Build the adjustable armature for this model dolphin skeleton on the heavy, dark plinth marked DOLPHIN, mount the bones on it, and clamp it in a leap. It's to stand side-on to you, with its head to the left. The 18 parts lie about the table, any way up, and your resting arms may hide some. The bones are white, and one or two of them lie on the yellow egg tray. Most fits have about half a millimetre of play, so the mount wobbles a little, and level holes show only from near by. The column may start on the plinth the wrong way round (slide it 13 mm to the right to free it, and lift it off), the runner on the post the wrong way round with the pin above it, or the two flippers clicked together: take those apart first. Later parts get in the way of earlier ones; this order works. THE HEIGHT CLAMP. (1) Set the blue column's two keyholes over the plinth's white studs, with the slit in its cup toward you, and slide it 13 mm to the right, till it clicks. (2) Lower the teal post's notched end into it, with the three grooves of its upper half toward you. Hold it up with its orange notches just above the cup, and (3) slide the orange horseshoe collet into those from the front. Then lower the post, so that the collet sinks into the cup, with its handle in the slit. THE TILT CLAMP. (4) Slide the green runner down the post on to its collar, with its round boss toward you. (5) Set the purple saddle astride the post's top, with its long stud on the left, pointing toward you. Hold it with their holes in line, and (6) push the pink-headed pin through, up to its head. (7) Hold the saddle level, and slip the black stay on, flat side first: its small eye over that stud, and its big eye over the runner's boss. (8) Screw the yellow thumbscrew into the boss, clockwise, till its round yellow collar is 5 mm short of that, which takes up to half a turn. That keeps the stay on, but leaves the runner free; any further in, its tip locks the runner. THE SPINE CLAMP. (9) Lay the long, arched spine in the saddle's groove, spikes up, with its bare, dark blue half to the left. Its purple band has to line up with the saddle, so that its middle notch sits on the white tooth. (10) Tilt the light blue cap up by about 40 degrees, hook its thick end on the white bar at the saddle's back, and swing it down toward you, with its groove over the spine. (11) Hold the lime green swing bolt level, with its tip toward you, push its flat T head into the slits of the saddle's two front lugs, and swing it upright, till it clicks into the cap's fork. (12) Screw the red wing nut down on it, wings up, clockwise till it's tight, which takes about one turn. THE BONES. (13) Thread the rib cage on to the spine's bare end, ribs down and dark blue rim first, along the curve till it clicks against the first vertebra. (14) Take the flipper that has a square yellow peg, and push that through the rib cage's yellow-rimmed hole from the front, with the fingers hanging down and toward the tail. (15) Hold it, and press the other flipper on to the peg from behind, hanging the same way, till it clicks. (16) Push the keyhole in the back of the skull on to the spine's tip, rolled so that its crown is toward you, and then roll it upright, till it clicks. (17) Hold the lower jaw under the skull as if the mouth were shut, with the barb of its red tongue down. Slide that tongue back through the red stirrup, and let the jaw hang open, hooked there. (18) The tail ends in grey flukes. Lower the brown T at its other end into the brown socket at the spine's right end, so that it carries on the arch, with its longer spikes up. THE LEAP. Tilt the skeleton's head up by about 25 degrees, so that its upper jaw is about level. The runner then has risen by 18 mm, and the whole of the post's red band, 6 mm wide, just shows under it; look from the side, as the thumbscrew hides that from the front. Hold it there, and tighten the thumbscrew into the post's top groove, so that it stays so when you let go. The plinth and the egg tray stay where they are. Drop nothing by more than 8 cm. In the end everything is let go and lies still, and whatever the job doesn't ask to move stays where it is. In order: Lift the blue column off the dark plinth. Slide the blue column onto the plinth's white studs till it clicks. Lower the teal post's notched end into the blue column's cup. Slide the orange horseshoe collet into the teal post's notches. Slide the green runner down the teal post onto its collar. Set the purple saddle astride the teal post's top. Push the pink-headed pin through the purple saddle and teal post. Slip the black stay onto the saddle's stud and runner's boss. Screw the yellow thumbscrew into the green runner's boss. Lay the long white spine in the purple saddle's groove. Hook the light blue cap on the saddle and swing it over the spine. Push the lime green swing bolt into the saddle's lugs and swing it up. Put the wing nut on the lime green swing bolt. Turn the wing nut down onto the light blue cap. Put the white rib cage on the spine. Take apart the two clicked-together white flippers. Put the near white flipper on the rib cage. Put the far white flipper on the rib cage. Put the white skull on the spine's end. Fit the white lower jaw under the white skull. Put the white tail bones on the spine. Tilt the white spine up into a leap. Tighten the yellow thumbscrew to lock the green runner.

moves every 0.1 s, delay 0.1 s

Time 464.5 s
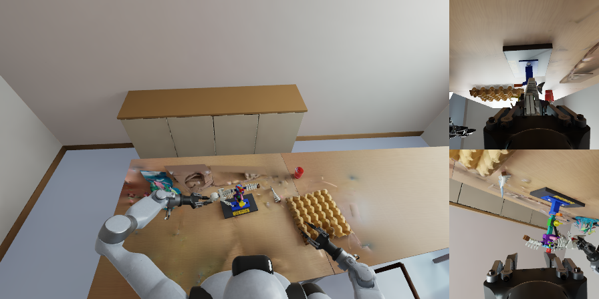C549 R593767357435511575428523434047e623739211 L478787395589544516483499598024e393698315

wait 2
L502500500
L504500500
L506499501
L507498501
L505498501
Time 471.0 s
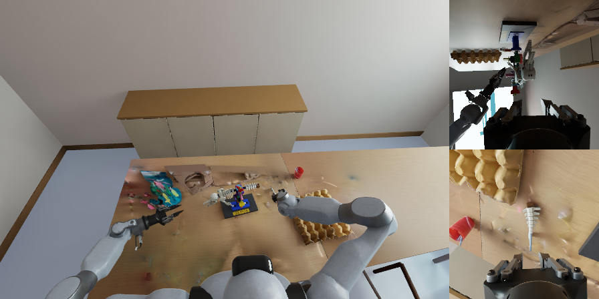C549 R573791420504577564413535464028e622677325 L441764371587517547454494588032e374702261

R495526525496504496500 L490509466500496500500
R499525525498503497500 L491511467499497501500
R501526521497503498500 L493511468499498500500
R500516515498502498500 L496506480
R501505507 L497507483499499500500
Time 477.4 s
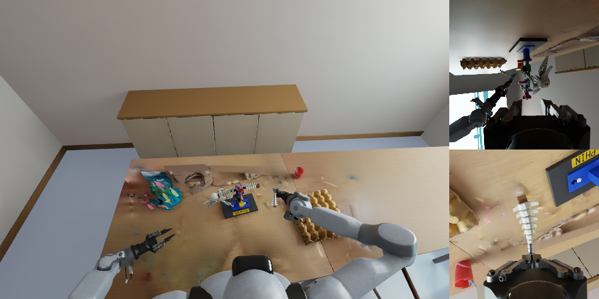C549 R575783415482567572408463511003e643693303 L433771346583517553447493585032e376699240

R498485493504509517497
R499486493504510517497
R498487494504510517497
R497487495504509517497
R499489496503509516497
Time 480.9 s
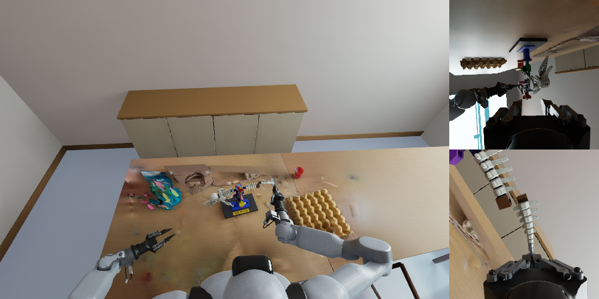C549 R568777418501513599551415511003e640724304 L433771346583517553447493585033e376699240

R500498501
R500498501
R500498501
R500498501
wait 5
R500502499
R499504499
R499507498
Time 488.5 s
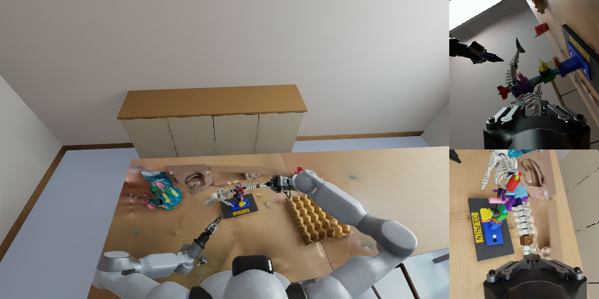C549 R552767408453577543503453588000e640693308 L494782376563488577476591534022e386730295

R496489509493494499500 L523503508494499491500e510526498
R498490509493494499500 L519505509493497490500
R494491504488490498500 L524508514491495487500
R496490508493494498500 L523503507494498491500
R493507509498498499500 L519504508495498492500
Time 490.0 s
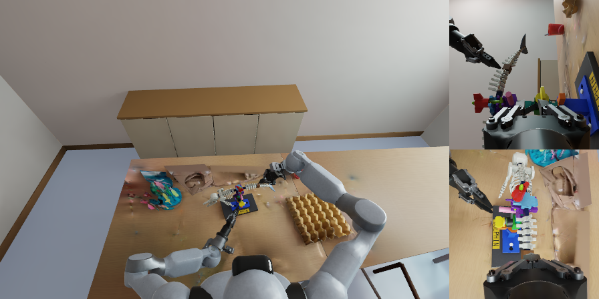C549 R545769411451585516484473595000e626691326 L517786391551489585508599509022e403754298

L504501505499500499500
L503501506
L502499505e503507495
L502500503e503507494
L499501501
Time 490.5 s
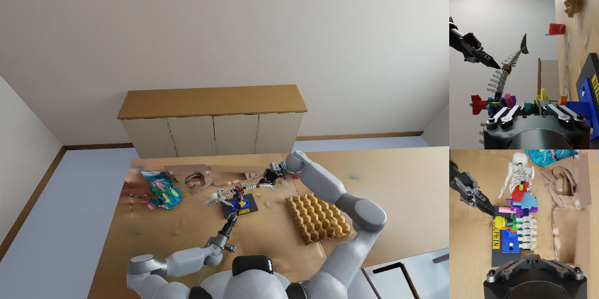C549 R545769411451585516484473595000e626691326 L518786392551489585508599508022e404756297

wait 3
R499502500
R498504500
R498505500
R497505499
R497506499
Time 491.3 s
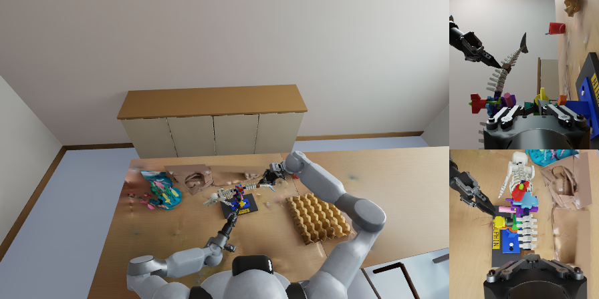C549 R545770411450585516484473595000e626692327 L518786393551489585508599508022e404757297

R497506499
R498504499
R499502499
R499502499
R499502500
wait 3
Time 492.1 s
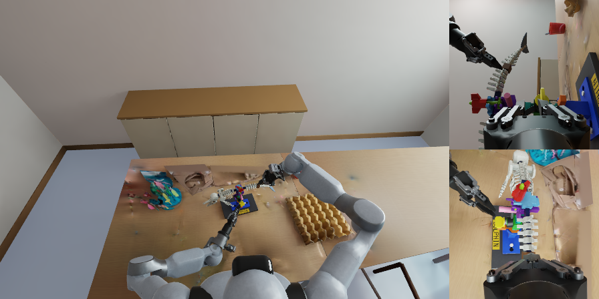C549 R544771411450585516484473595000e626692327 L518786393551489585509599508022e404757297

hold
R501505500499500505500
R502509500498500510500
R505512500496501511500
R504512501497501511500
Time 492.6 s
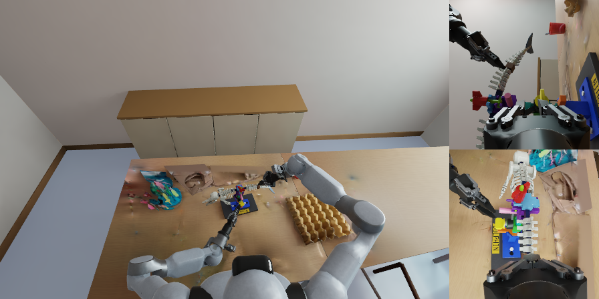C549 R544774411443581514486473595000e627696326 L518786393551489585509599508022e404757297

R503511501497501511500
R503513500496501511500
R503512500497500511500
R503512500497500511500
R502512499496501511500
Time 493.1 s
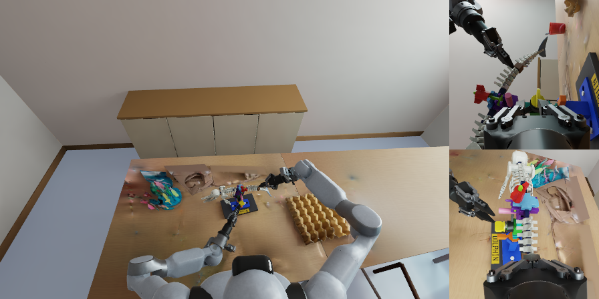C549 R544779411428568511492476597000e628704325 L518786393551489585509599508022e404757297

R501513499496500511500
R500512500497500510500
R500510501498501508500e497520500
R500507500498500506500e497517500
R500503500499500504500
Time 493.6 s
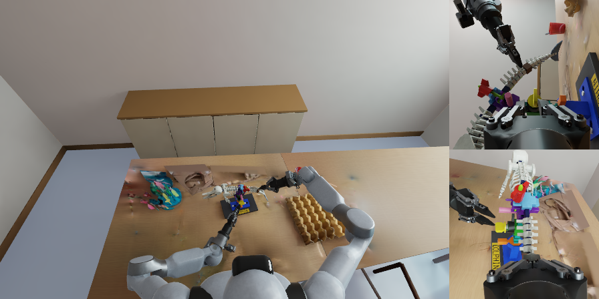C549 R543785411417555508496480598000e626713326 L518786393551489585509599508022e404757297

R499502501499500504500
R499503500499500505500
R499506500499500505500
R499506499498500505500
R499503500499500504500
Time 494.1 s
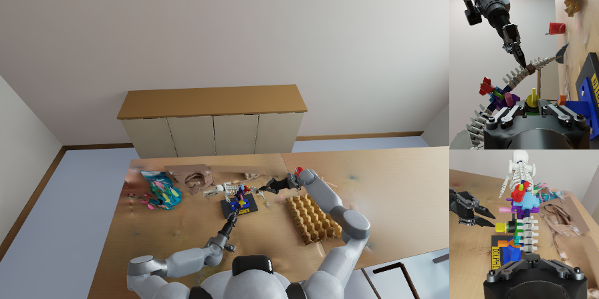C549 R543787411413549507497481598000e625717326 L518786393551489585509599508022e404757297

hold
hold
hold
hold
hold
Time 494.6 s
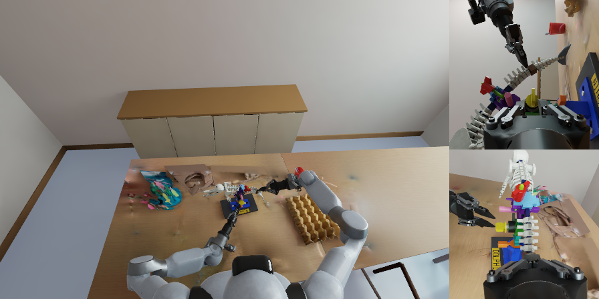C549 R543788411412547507498481598000e624719327 L518786393551489585509599508022e404757297

hold
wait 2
L503502505501500503500
L505503509502501505500
L505501510503502506500
L503501507502501504500
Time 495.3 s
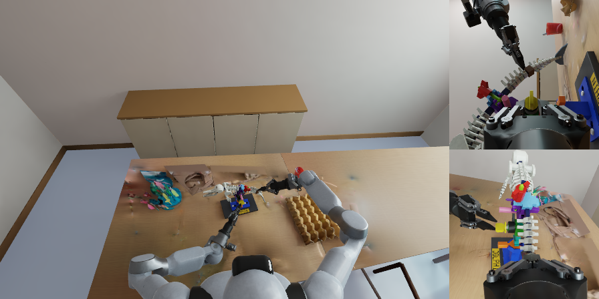C549 R543788411412546507498481598000e624719327 L520787394552490585504599510022e405757298

L503500505e502505496
L503500505e503507493
L501500506
L502499506500500501500
L503499505
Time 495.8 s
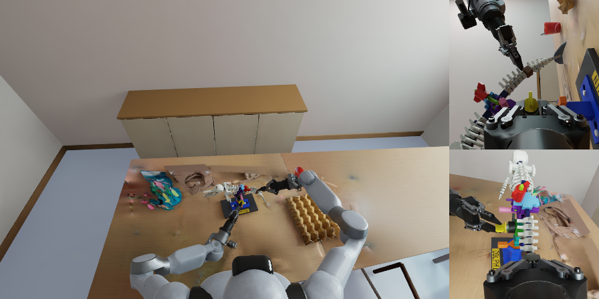C549 R542788411412546507498481598000e624719327 L522788397553490584502599510022e407758298

L502498505e503505496
L501499502501500500478e502506494
L499501501500500500478
L500500500500500500487
L499500500500500500495
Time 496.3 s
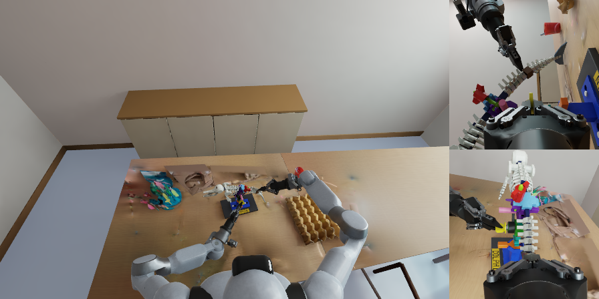C549 R542787411412546507498481598000e624719327 L522787398554490584501599511005e407760298

L499500500500500500495
L499500500500500500495
hold
hold
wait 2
L500500500495499506495
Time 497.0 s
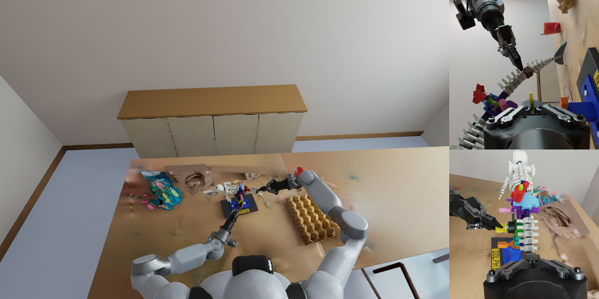C549 R542787411412546507498481598000e624719327 L522787398554490584501599511005e407759298

L500500500490498513495
L500500500490499517495
L500501499493499518495e492483512
L499501499495499519495e496487511
L499501499494500519495
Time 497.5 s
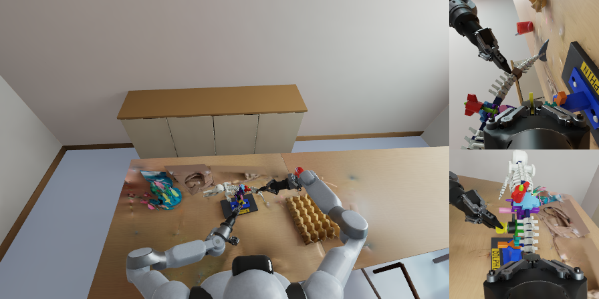C549 R542787411412546507498481598000e624719327 L523788399551515585475597498005e404751304

L498501500495500519495
L498501500495500519495e505491515
L499501500495499519495
L499500500495499519495
L499501500495500519495e513491521
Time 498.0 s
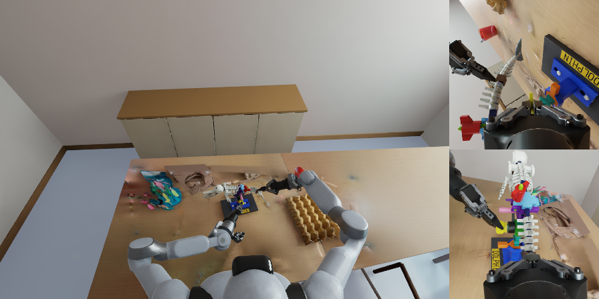C549 R542787411412546507498481598000e624719327 L523790399541539583443581490006e406744313

L499501500495500519495e516496518
L499500500495499518495
L499500500495500519495
L498500501496500520495e524495521
L498500502496500520495e527497520
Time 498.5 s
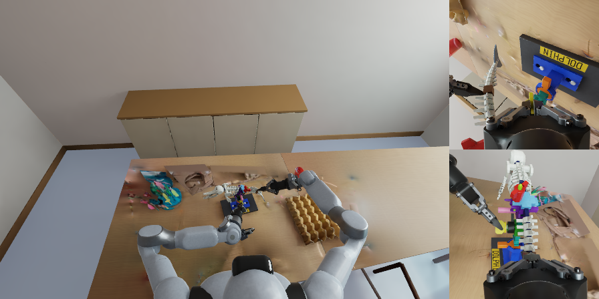C549 R542787411412546507498481598000e624719327 L523791399524557578418556484006e415739325

L498500501495499519495
L498500502495499519495
L497500502496499519495
L497500502496499520495
L498500502497499512495e522479517
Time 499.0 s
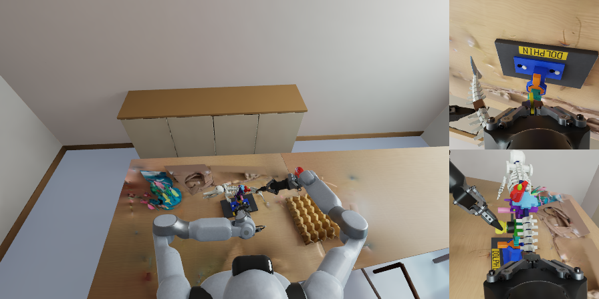C549 R542787411412546507498481598000e624719327 L522792399502568573405523481006e429734335

L498499502499499504495e507486508
L498499501
hold
hold
hold
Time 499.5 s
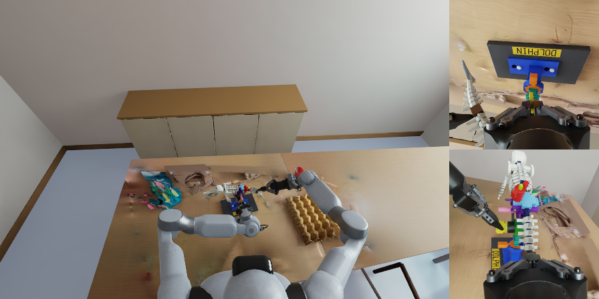C549 R542787411412546507498481598000e624719327 L521793399496569572403516480005e434730339

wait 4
L499500501500500500540
L499500501500500500540
L500500501501500500533
L501500500501501500514
hold
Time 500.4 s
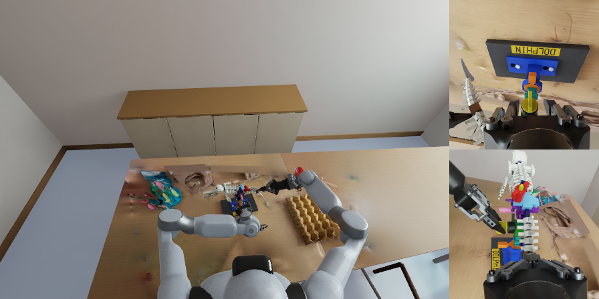C549 R542787411412546507498481598000e624719327 L521793399496569572403516479043e434730339

hold
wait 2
L501500500503500492500
L502500500506500485500
L500502497506499482500
L502501496506499482500
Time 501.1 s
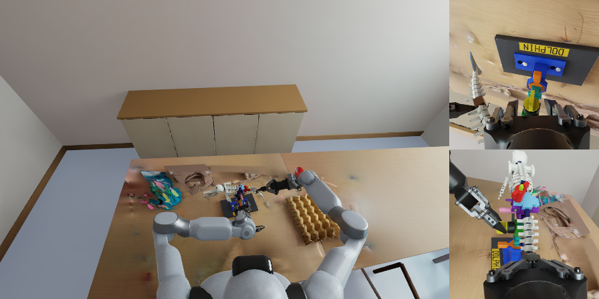C549 R542787411412546507498481598000e624719327 L522791400508563577408534482045e427734334

L501502497506499482500
L500502497506499482500
L499502497506499482500e477533464
L500501498506499482500e480538460
L498504497505498481500
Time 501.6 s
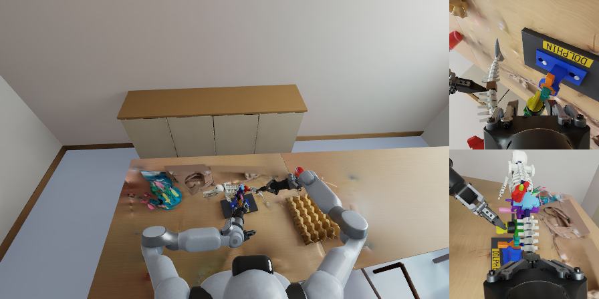C549 R542787411412546507498481598000e624719327 L523790400524549584422561487045e416744322

L498502498506498481500
L498503498506497482500e492530461
L497504499505497483500e498537454
L496505499505497482500
L494505500505497482500
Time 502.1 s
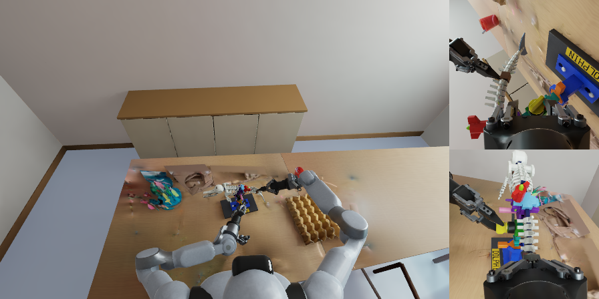C549 R542787411412546507498481598000e624719327 L524787399536528589448585494045e411759302

L495505500505496482500e509530456
L496505501504496482500e514530457
L497506500504497482500
L495505501504497482500
L496505500504497482500e525524462
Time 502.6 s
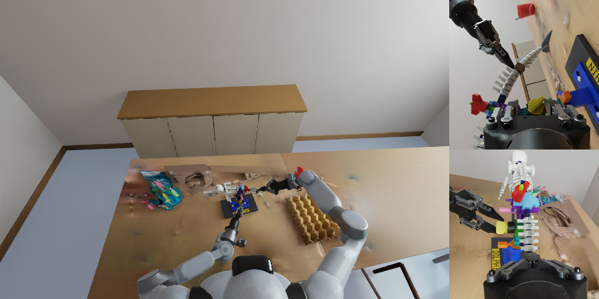C549 R542787411412546507498481598000e624719327 L523786399538506592479598502045e416773283

L497505500504496482500e532525460
L495507500503496481500
L496506501503496482500
L496506502502497490500e521510483
L498506500e510505490
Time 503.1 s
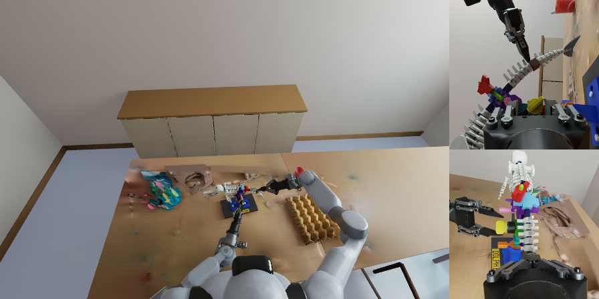C549 R542787411412546507498481598000e624719327 L522785398533487593511599510045e428782269

L497503501
hold
hold
L499496500501500494500
L499491500503500487500
L499491500504500484500
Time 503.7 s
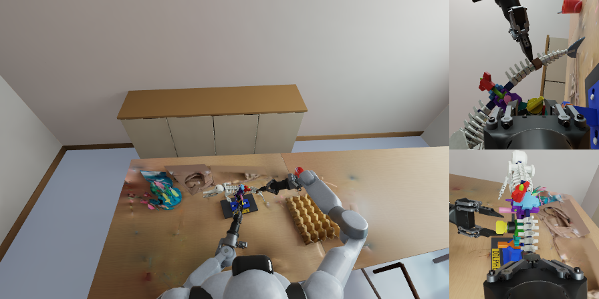C549 R542787411412546507498481598000e624719327 L521784398532483593518598511045e432783266

L499491500504500484500
L499489501504500484500
L499485501505500484500
L500481500506499483500
L501477500507499483500e512502510
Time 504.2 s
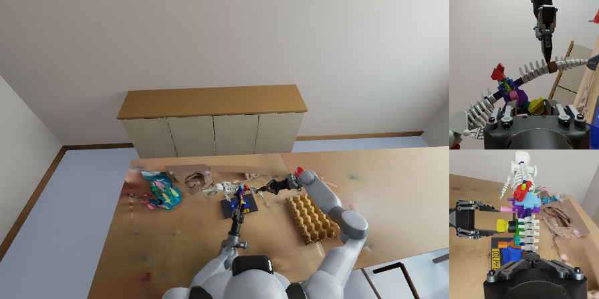C549 R542787411412546507498481598000e624719327 L520783398525471592545588515047e440786263

L501473500508500483500e509501514
L502469501509501483500
L500471502507500489460
L497479504505498496460
L498498501501499500464
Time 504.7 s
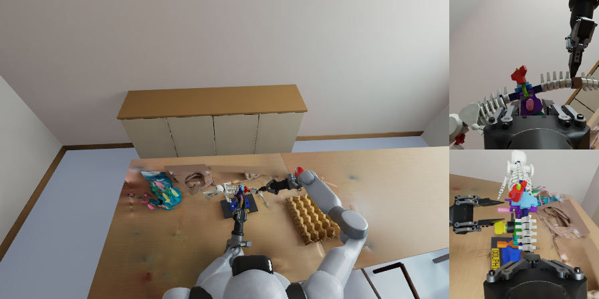C549 R542787411412546507498481598000e624719327 L519774398516458589564573523018e446787266

L501501500500500500482e497499504
L501500500500500500489e497499504
L501500500500500500489
L500500500500500500489
hold
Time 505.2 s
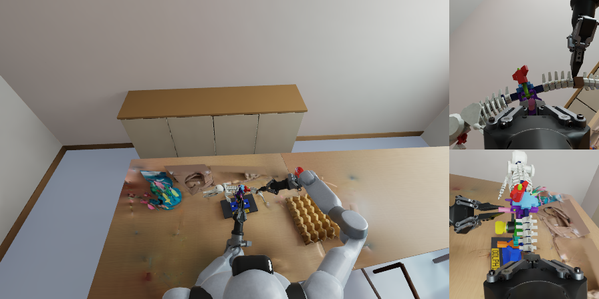C549 R542787411412546507498481598000e624719327 L519774398516458589564573523012e445787268

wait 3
L500500501
L499500502
L498501503
L497501504e492497511
L498501503e492497510
L499501502
L500501500
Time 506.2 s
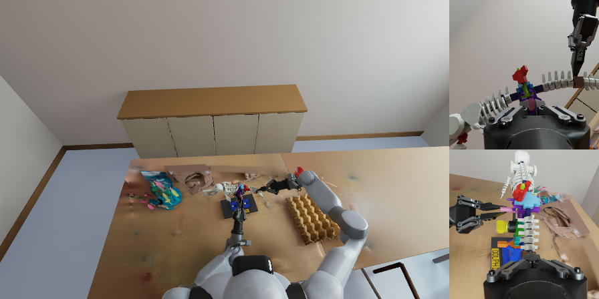C549 R542787411412546507498481598000e624719327 L519774399516458589564573523012e443786270

L501501500
hold
Le496499504
Le496499504
hold
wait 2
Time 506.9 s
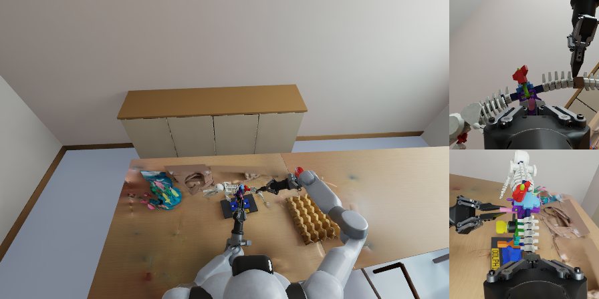C549 R542787411412546507498481598000e624719327 L519774399516458589564573523012e442786271

hold
L498501502498500505490
L498501504497499510490
L497500503499499502490
L497500502502500492490
L497501502503500488490e509501511
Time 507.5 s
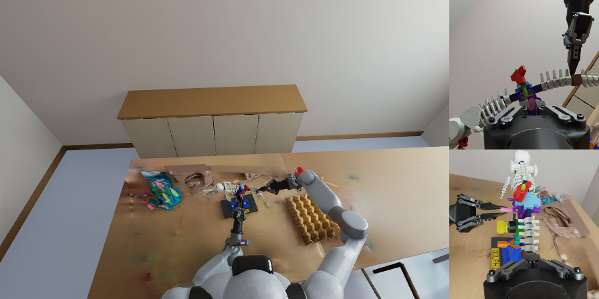C549 R542787411412546507498481598000e624719327 L519774399518460590561576522012e440785272

L498501502503499489490e508500514
L499501502500499499490
L499501502498500508490
L499501500498500507490
L500500499
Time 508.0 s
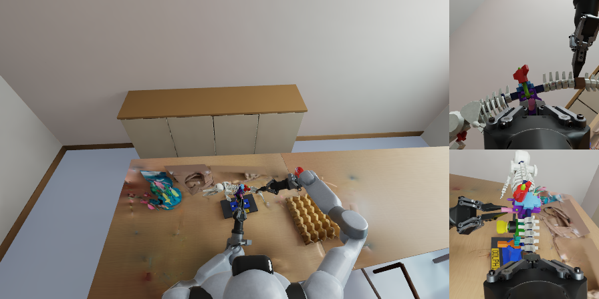C549 R542787411412546507498481598000e624719327 L519774399515457589565572523012e441785275

Le495498506
Le495498506
hold
hold
hold
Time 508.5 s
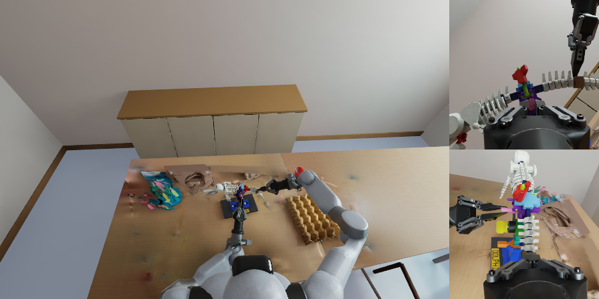C549 R542787411412546507498481598000e624719327 L519774399515458590564573523012e439784276

hold
L499500500500500500514
L499500500500500500510
L500500500500500500508
hold
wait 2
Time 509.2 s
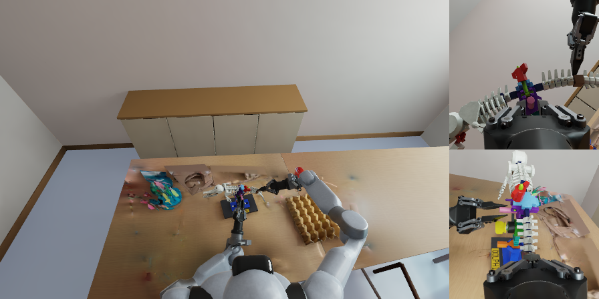C549 R542787411412546507498481598000e624719327 L519775399515459590564573523021e439784276

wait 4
L503500490
L505500479500501501500
L504504481497501508505
L499506490496501514505
L497503495496501516500e469489504
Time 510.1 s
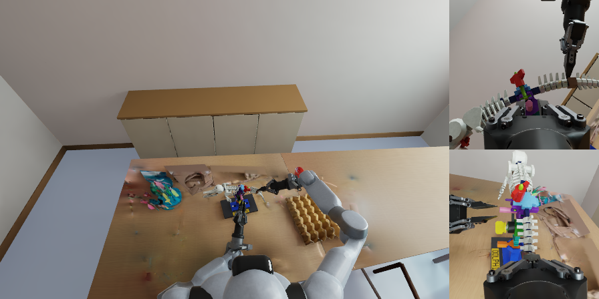C549 R542787411412546507498481598000e624719327 L520775394519462590558579521023e435783274

L497504496495501518500e469487506
L498502496495502518500
L498501496496502518500
L498501497496502518500
L498502497495502518500e480488502
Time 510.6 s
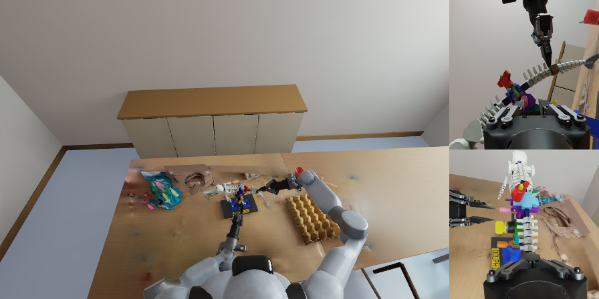C549 R542787411412546507498481598000e624719327 L520779393531479593529595512025e421777276

L498502497495501517500e483490499
L495502497495500517500
L496502497496501518500
L497501497496502518500
L496503497495501517500
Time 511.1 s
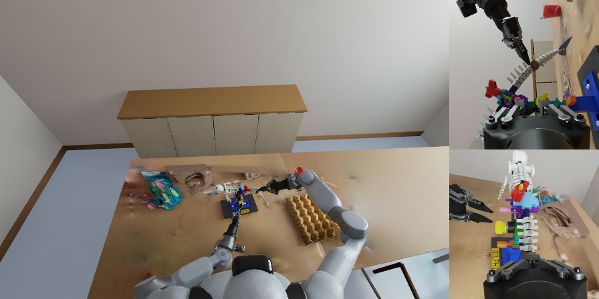C549 R542787411412546507498481598000e624719327 L520782392538499593495600503025e413772279

L495502497495501517500e493495501
L496501498495501517500e494494506
L496501498495501517500
L499499501497501512500
L502499503499501507500e506505498
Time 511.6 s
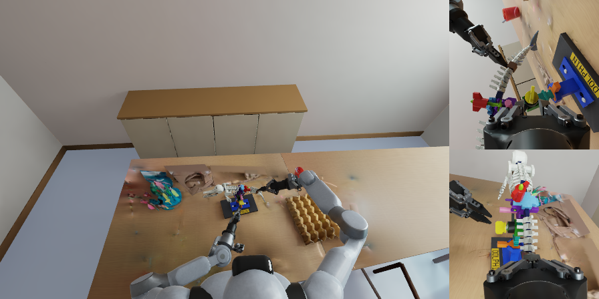C549 R542787411412546507498481598000e624719327 L519785391536520591463593494025e410769281

L502502504499501505500e511511490
L500505505498500504500
L499505506499499504500
L500502505499500503500e511509491
L500502501e509509489
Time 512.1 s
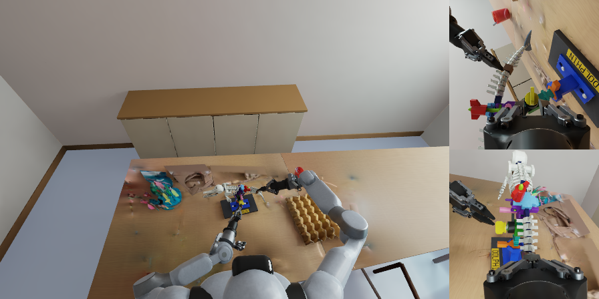C549 R542787411412546507498481598000e624719327 L520786393536524590456589494025e413771281

L496502501
hold
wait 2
L502503504502500502500
L503505508503500503500
L504506508503500503500e514511491
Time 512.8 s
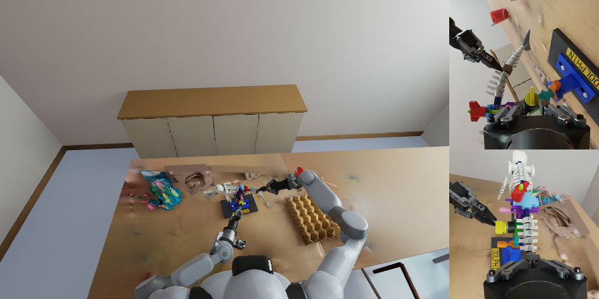C549 R542787411412546507498481598000e624719327 L520787394535523591454589495025e415774278

L502503507503500502500e515512486
L500505505
L500504506
L502502506
L502502507e512507492
